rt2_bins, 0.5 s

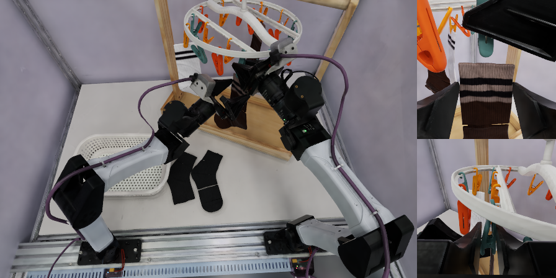R 366 -126 446, 80 54 26, 56 -83 -1, 18. L 355 -123 365, 52 -78 34, -84 -54 5, 70. Camera -126 -29 888, 52 -1 -85, -5 -100 -2

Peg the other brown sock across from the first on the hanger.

0 128 128 128 128 128 128 255 128 128 138 128 128 128 61
